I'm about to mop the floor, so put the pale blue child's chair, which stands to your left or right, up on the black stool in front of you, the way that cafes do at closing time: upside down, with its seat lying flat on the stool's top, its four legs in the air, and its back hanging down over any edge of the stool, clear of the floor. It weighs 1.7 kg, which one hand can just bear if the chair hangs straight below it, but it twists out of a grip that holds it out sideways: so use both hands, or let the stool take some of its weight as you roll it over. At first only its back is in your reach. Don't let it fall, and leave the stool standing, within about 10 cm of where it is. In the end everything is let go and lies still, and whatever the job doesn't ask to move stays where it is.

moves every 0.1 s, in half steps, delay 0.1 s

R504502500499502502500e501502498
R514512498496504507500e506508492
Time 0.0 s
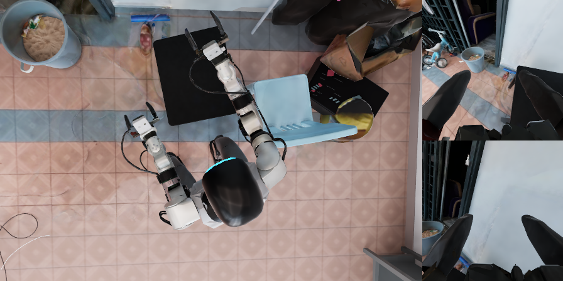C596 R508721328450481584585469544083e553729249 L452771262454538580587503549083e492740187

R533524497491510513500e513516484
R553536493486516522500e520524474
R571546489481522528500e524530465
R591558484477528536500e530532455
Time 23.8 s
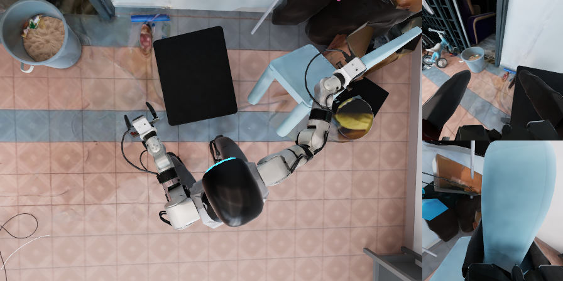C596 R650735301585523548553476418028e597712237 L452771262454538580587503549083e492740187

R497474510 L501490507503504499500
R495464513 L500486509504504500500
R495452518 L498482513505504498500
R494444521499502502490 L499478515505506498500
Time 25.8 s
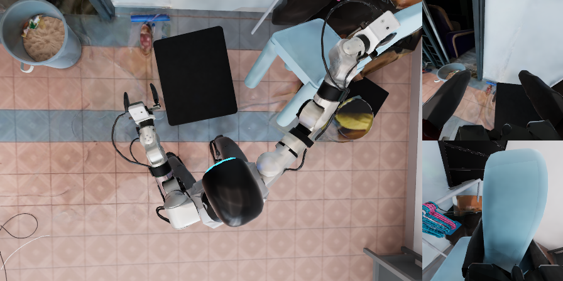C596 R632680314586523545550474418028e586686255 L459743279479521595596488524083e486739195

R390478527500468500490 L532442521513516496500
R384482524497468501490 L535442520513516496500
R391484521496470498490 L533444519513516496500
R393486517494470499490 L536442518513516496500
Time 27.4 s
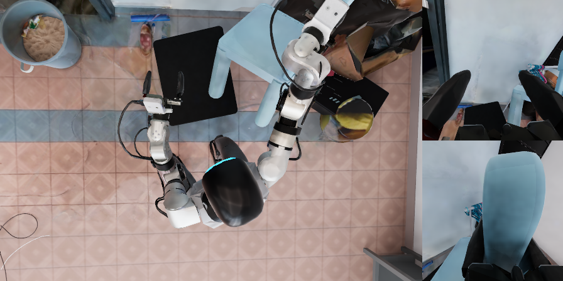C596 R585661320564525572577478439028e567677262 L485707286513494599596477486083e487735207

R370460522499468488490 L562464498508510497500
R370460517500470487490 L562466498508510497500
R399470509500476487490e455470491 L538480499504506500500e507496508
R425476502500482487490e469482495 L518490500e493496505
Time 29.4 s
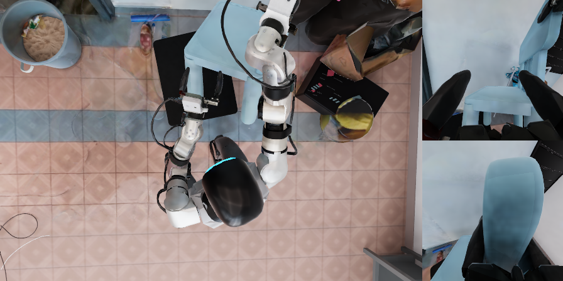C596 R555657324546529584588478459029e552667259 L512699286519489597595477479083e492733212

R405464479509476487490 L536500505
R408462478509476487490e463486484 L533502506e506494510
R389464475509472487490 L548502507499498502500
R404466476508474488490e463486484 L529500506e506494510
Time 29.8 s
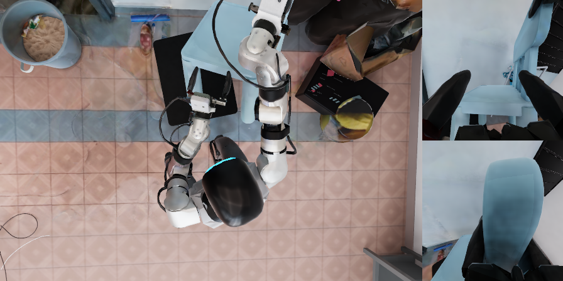C596 R550657324543529585590478462029e550666258 L517700287519489598595476479083e493733213

R410462474510476489490 L527500505
R427462476510480489490e471486483 L510498503e495496506
R413462472511478488490 L525500504
R418462472509480487490e465484480 L523498503e503494508
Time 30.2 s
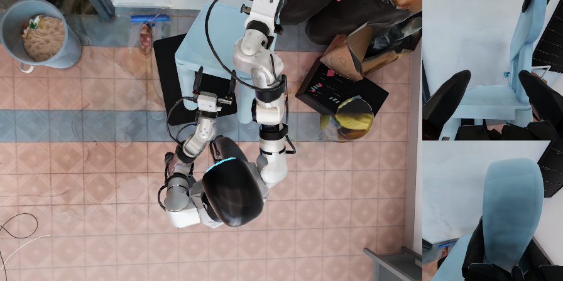C596 R546657324540529587591478466029e548666257 L521700287518489598595478480083e494732214

R409462472511478488490 L529502506
R421462474511480488490e470484480 L518500505e502494510
R415460473514478487490 L524500506
R425458471511480488490 L516498504
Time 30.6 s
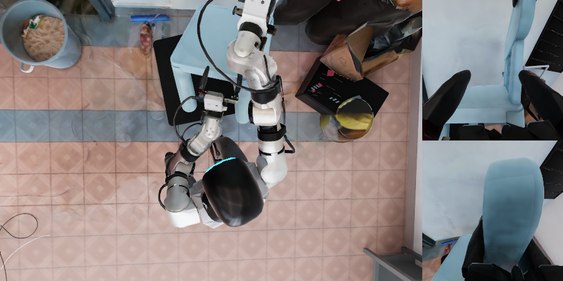C596 R541657323537529588593478469029e546665257 L525700288518489598595478480083e494731215

R430460471511482488490e472486479 L513498502e501494507
R428462470511482488490 L513498502
R423462470514480487490 L519498503
R428462470514482487490e472490481 L513500505e505494507
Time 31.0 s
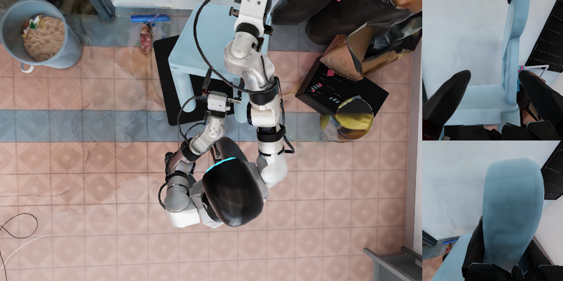C596 R539657323535530589593478471029e545665256 L528701288519490598595478479083e494731216

R428462470511482488490 L513498505
R423462470511480488490 L514498503
R425464471511480488490 L513500505
R428462470513482488490 L514496503
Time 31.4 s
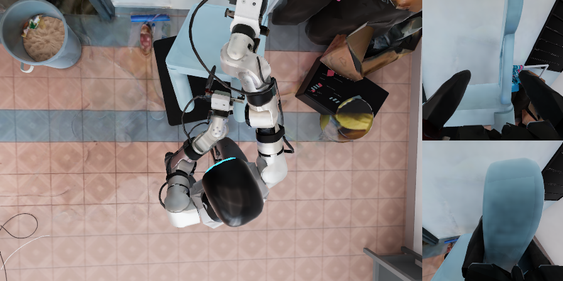C596 R536657323532530590594478473029e544664255 L530702288519490598595478479083e495730217

R435460469514484487490e472488479 L509496505e503494508
R432460470514484487490 L510494503
R431458467514482487490 L510496503
R435460469513484488490 L507498504
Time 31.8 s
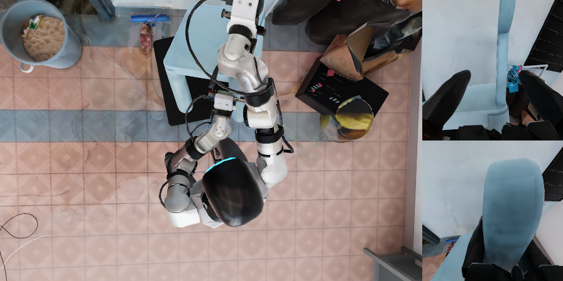C596 R534658322532530590594478474029e543664255 L532701288518489598595478480083e496730217

R439458469513484488490 L505496503
R439460469513484488490 L502494501
R441458470514484487490 L502494501
R442456468514486487490 L501494503
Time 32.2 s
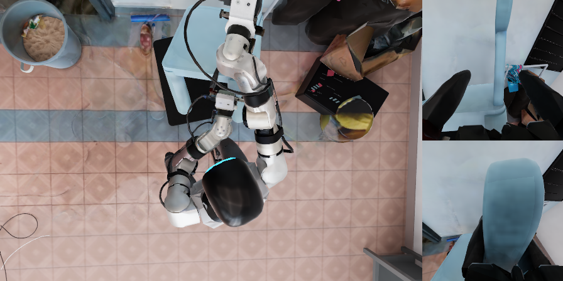C596 R534658322531531590594478475029e542664254 L532702288519490598595478479083e496730217

R444458469514486487490 L501494503
R454468476512488490490
R473482486507492495490
R487492491502496496490
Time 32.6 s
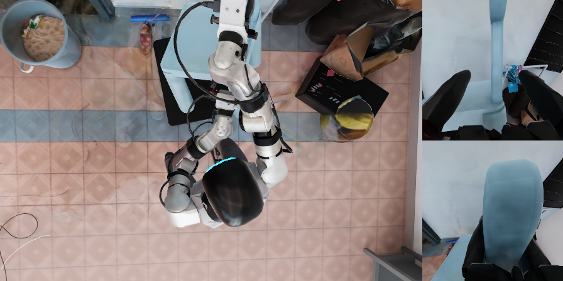C596 R527653319526524593595476480029e540663252 L532701289518489598595478479083e497729218

R496498495
hold
hold
hold
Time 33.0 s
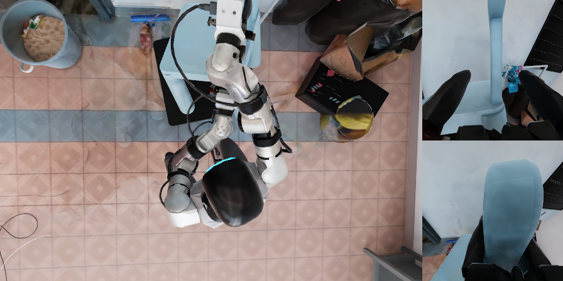C596 R527653319527524593594474480028e540662252 L532701289518489598595478480083e497729218

hold
hold
hold
hold
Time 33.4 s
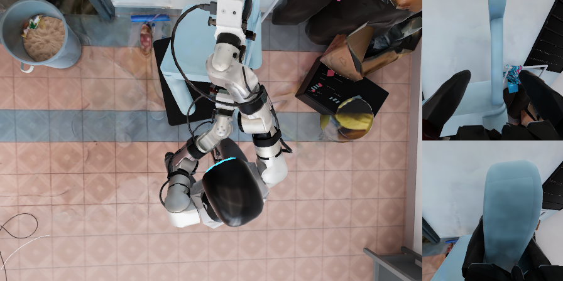C596 R527653319527524593594474480029e540662252 L532701289518489598595478479083e497729218

hold
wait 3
L503496513
L505492525497498501500
L507490544
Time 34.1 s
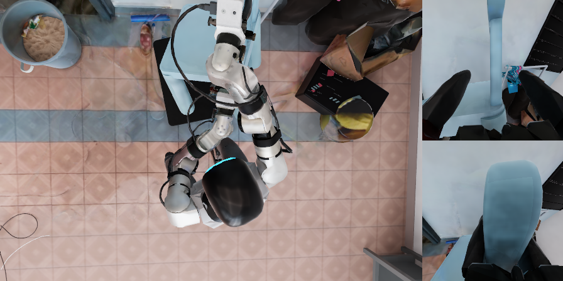C596 R527653319527524593595475480029e540662252 L533700291519489598595478479083e498728220

L506492555495498502500
L504496558
L504500554
L499506538
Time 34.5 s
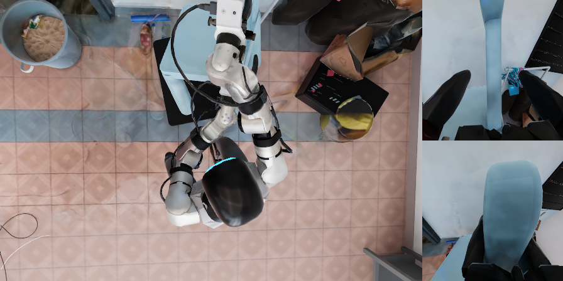C596 R527653319527524593595475480029e540662252 L535697300519490598596479480083e500722224

L498506530
L499502529
L503498529
L501500525
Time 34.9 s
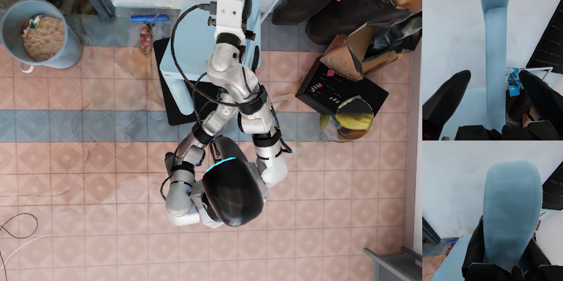C596 R527653319527524593595475480029e540662252 L536697305518491598595478480083e502719227

L498502521
L498500517
L500498518
L500498518
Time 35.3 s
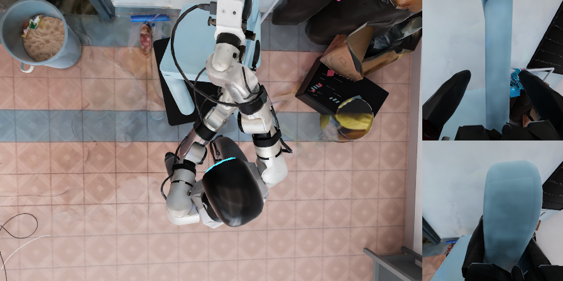C596 R527653319527524593595475480029e540662252 L536698308518492598595477480083e503716228

L499498515
L495500509502498501460
L495498504502498501460
L497498501502498501460
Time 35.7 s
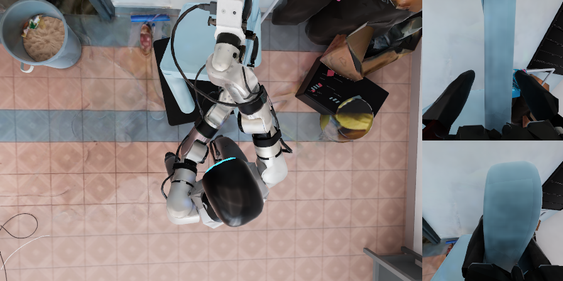C596 R527652319527524593595474480029e540662252 L537698310518491598595476480050e504714229

L497498501502498501460
L497498501501498503463
L497498501501498503475
L497498501501498503474
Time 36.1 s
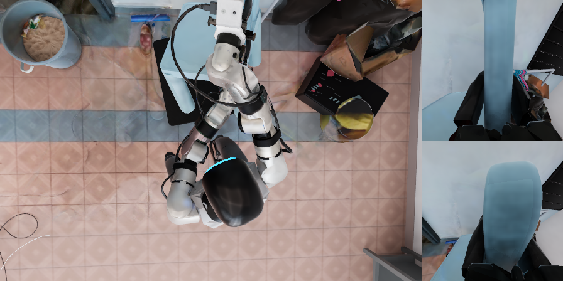C596 R527652319526524593595475480029e540662252 L537698310518491598595476480026e504714229

L497498501501500503474
hold
hold
hold
hold
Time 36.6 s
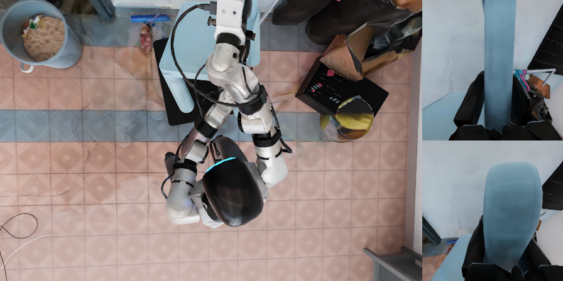C596 R527652319526524594595475480029e540662252 L536698310518491598595477481026e504714229

hold
R500504500500500496490 L505494494496500498490
R500506500497498492490 L509490487492500494490
R502508501497498487490 L514486480488500492490
R503512504496498487490 L518484478488502489490
R503514504495500488490 L518482478490502488490
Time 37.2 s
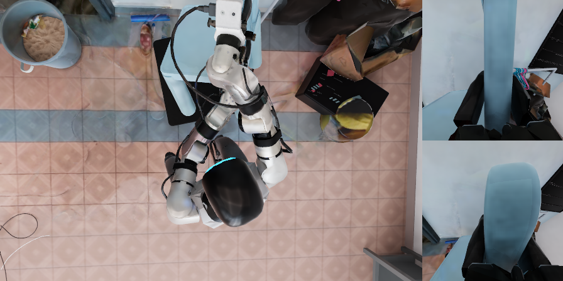C596 R526651318525522594594472481029e540662252 L537697308517497599595475483026e505714229

R502516505495500488490 L514482480492502489490
R502518505494500490490 L512482486496502491490
R502518505494500490490 L512480486496502489490
R502518505494500490490 L512478486496500489490
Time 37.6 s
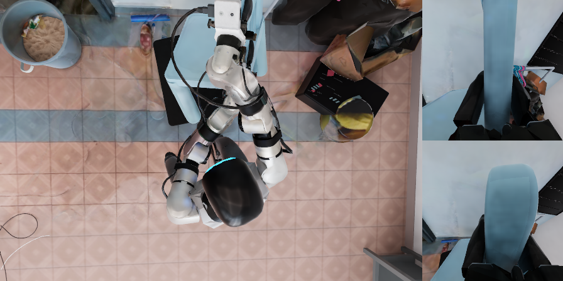C596 R526652318525522594593468483029e540662252 L539697306517503599595471485027e506714229

R502520505494500490490 L515474483496502489490
R504518505495502493490 L514474487500502491490
R504518506495502493490 L509476491505502491490
R505522507494504495490 L508478493504502493490
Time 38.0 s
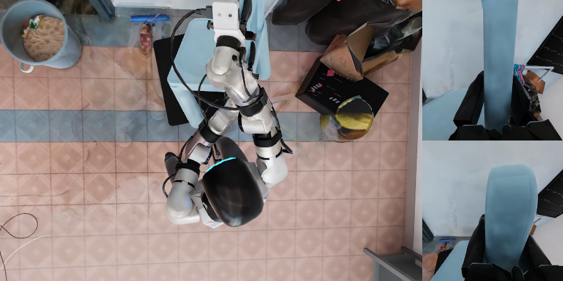C596 R526651318525521595592466484029e540662252 L539696304516506598594469486027e507714229

R505522507493504496490 L507480495505502494490
R504520506495502497490 L507478495506502492490
R504516505495502497490 L507476495508502493490
R501514503 L505476496508500493490
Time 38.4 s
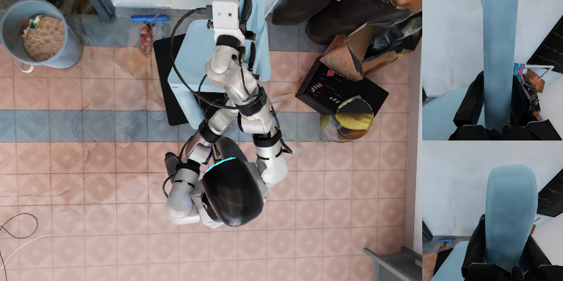C596 R526652318526521594592465483029e540662252 L540697304517508598594469486027e507714229

R503512504 L505476496507500495490
R501512503 L504478497507500495490
R501510503 L501478498507500495490
R501510503 L501480498507500495490
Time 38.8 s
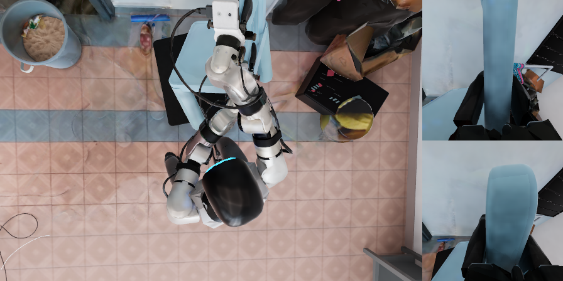C596 R526652318526522594592465483029e540662252 L540696304517508598594468486027e507714229

R501510503 L501482498506500496490
R501510503 L501484498506500496490
R501510503 L500486500
R501510503 L500488500
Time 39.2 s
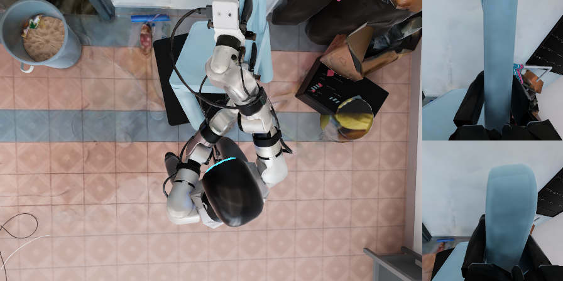C596 R527652318526521594592465482029e540662252 L540696304517507598593467486026e507714229

R499510502 L498490499
R499508502 L498490499
R498510504 L498490499
R498510504 L497492501
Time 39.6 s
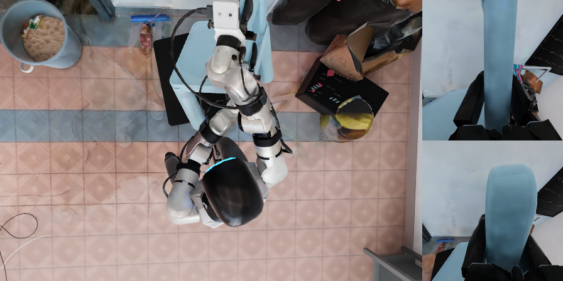C596 R527652318526521594592465482029e540662252 L541696304517506598593467486026e507714229

R496510503 L497494501
R496510503 L497494501
R496510503 L497494501
R496510503 L497496501
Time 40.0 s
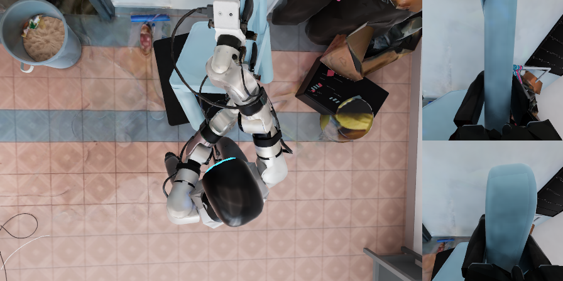C596 R527652318527521594592465482029e540662252 L541695304517506598593467486026e507714229

R496510503 L497496501
R496510503 L500496500
R496510503 L497496501
R496508503 L498496499
R496510503 L500496500
R496510503 L499496502
R495508502 L497496501
R496510503 L499496502
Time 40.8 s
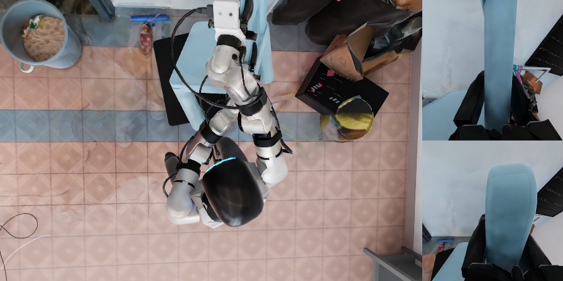C596 R527652318526521594592465482029e540662252 L541695304517506598593467486026e507714229

R496510503 L497496501
R496510503
R496510503
R496510503496500498540
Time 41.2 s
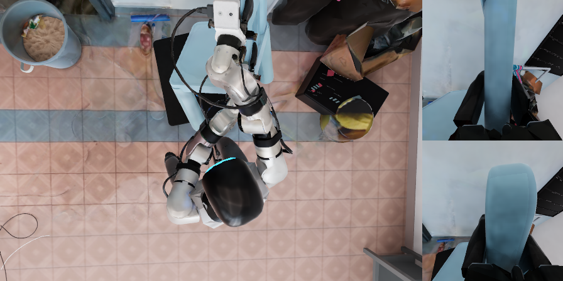C596 R527652318527521594592465482029e540662252 L541695304517506598593467485026e507714229

R497510501496500498540
R493504501500496500540e501504503 L502504501
R487494498503494504524 L512520499494506508490
R490494497501494503511 L516522499492508507490
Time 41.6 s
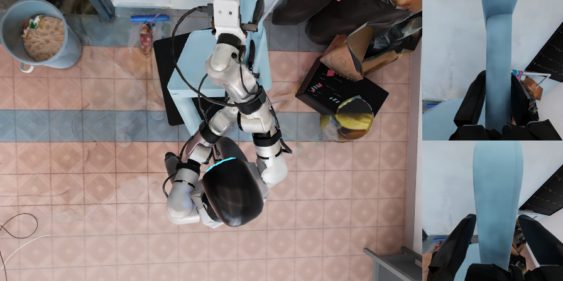C596 R528654319528522593591463482079e540663252 L539692304514502599593465487026e507713229

R495498497 L512518499494506504490
L509516500495504502490
L507512499
L507512499
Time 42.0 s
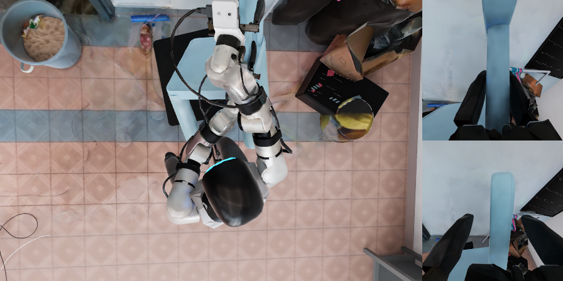C596 R527653318527522594591463483082e540663252 L540693304516503599593466486026e507713229

R493496496502498501500 L500508500
R485490490504496502500 L496506500497498501490
R472480481507492504500 L488500501498496499490
R458472472511486505500 L481494502500492500490
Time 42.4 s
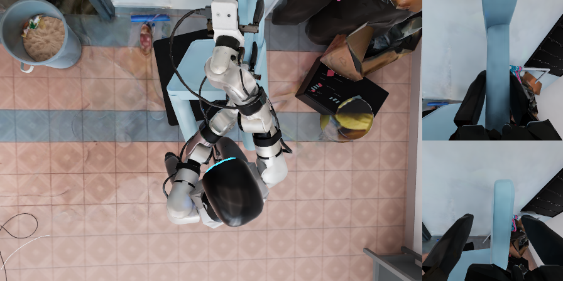C596 R525652317525521595592464483082e540663252 L540694304517505598593467486026e507713229

R463450463516480508500 L473490500501490498490
R473436457520476510500 L466488501501488498490
R486454470512484506500 L472490502501490498490
R517460480511488505500 L474496503500492500490
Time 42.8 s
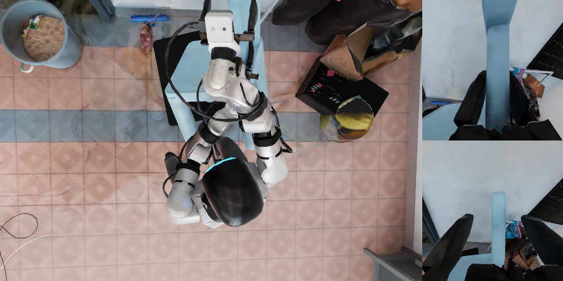C596 R520643311513512598595470491082e542662253 L536692304512504599593465491026e507714229

R548462489512492504500 L477500502500492500490
R559458490513490505500 L475498501500492500490
R556466488517488502500 L466498501500488500490
R562476493520488501500 L457498501500486500490
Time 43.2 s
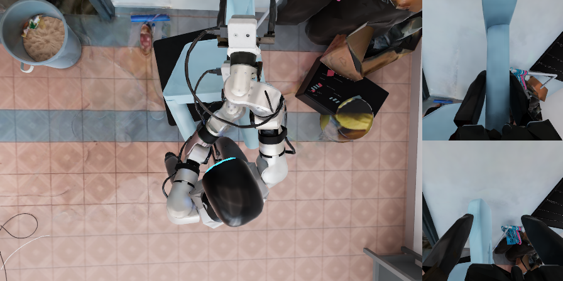C596 R530636310509505599596474492082e549663255 L533692304508505600593465494026e506714229

R553480493520488501500 L459500502500486500490
R540494491527486500500e572542526 L450500501500482500490
R531512491534486499500e585562527 L441498501501478498490
R520540488541486498500 L426496500501474498490
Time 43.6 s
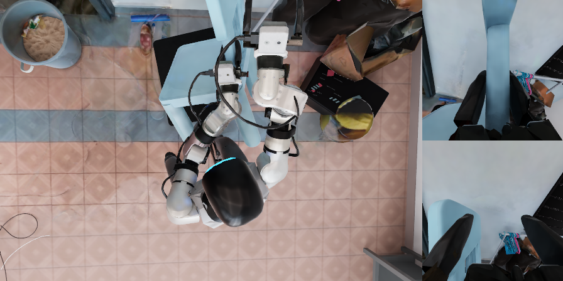C596 R543636310507490599596475491082e561671260 L526693304500505600593463502026e504715229

R497550476546484499500 L417496500503470499490
R490554466543484499500 L420498499503472499490
R496548460541490503500 L428498500500474500490
R499538462536492505500 L440496499501478498490
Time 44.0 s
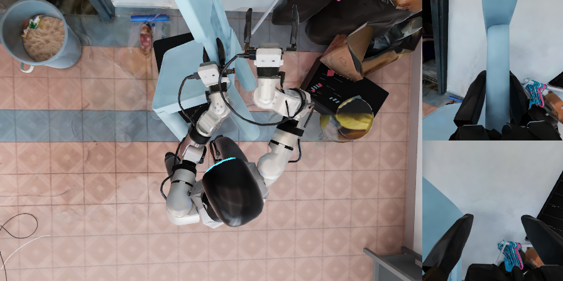C596 R542651308499470595595471492082e575688262 L512693304483505598591462518026e502717228

R499540462530494506500 L446494500502480501490
R502542461529496506500 L445494499502480501490
R502544461527498505500 L445496499502480501490
R503542459525500504500 L445498499502480501490
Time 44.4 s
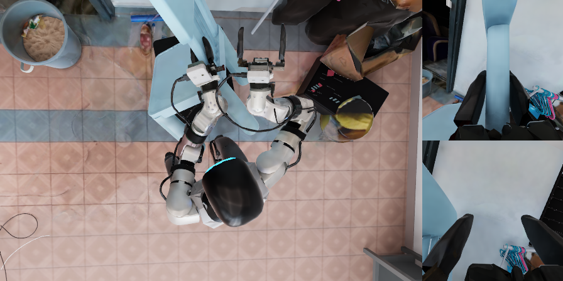C596 R541663303494458591595471493082e582700258 L504693304473506596587460527026e500717228

R501544458523500503500 L446498500502480501490
R499546462520500501500 L451496500501482503490
R497548458516500499500 L451496500501482503490
R495550457514500498500 L450496501498482504490
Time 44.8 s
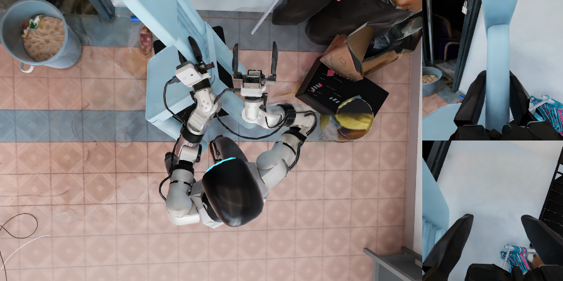C596 R539673296492450586595470491082e585708254 L495693303463506593583458536026e499717228

R494552459513498496500 L454494501500484504490
R492554458512500495500 L455492500501484503490
R489556456510500494500 L455490500503484504490
R487554455507500495500e494550472 L457490501503484504490
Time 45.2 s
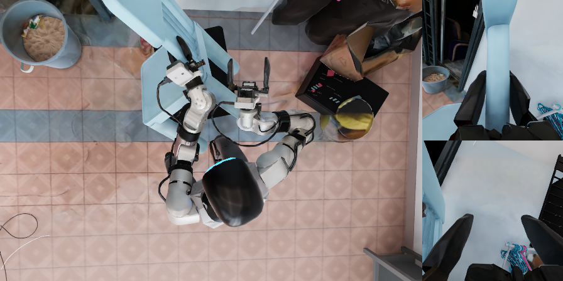C596 R537684289489447584594467491082e587714249 L488694303455508589579457544026e497717229

R484556456505500491500e491554469 L457490501502484505490
R482556455505500489500 L455488500502484505490
R481552459505502487500 L456488498500484504490
R478558460500504487500 L457488501500484504490
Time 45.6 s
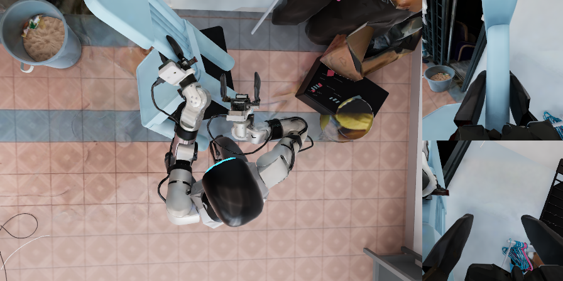C596 R533695281485447583592462492082e584723244 L482694303448509585574456550026e496716229

R475562460498504486500e478550460 L457488501502484505490
R476564463497504485500e482550452 L457488501502484505490
R471562469496506482500 L456486498502484505490
R463560475497508480500 L456484498502484505490
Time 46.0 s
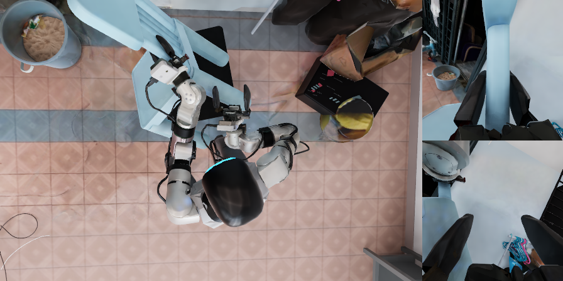C596 R528706275482451585589455492082e580730239 L475695303441510580569455557026e495715230

R464562477494508481500 L460484500501486507490
R463566484490510479500e460538455 L458484499501486507490
R460566491489512478500e454538450 L458482499503486508490
R460562495489514478500 L459482497503486508490
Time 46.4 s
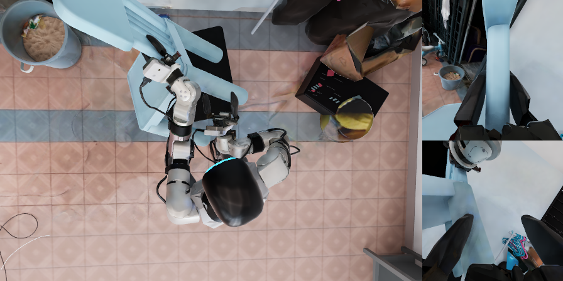C596 R520718271481459589583445492082e572736234 L469696303435511575564455562026e493714231

R460556504489518477500 L459480497503484508490
R461554507485518477500 L461478498503486508490
R469548509486516479500 L464478500503488508490
R478540513486514479500 L467478499503488508490
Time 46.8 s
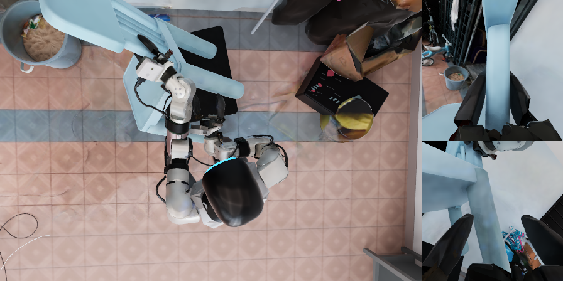C596 R512726272485467593575434489082e562740229 L464697303430512571559454566026e492713231

R479532514486514484500e462506478 L470476498501490507490
R482526513485512486500e463504477 L472476497503490508490
R490518511490512488500 L477474497503492508490
R495514511494510490500 L479474498502492510490
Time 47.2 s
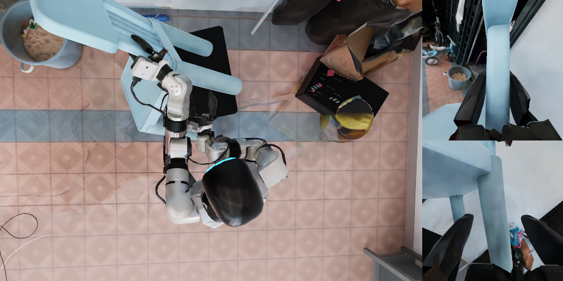C596 R509730275488475596568427490082e556740227 L461697303428513568556453569026e491712232

R494512508493508492500 L479472498502494510490
R494512508493508492500 L479472498504494511490
R493510505492508494500 L479472496504494511490
R493512505492506494500 L481470497504494511490
